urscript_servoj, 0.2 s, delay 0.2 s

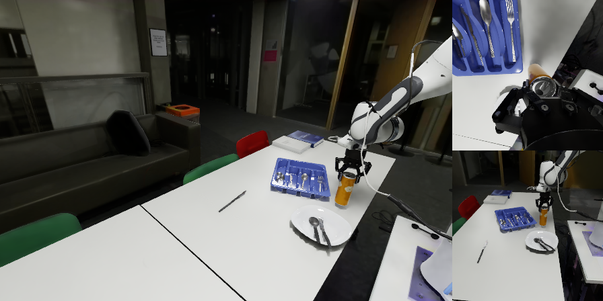R joints -18 -2 -13 -152 -1 150 -142, 363 -220 144, -1 -1 -100, -93 -38 1, 59. Camera 190 782 638, 61 -68 -40, -74 -68 3
servoj([-0.3147, -0.0357, -0.2274, -2.6495, -0.0117, 2.6224, -2.4846])
rq_move(82)

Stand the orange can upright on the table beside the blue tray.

servoj([-0.3169, 0.0401, -0.2298, -2.6279, 0.0329, 2.6726, -2.5405])
rq_move(201)
